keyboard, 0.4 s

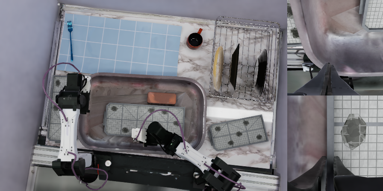R -3 1468 4, -72 69 5, 6 -1 100, 7. L -262 1300 118, 2 100 7, 100 -1 -7, 0. Camera 1505, 0 99 14, 100 0 0

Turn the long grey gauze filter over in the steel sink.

R> x7
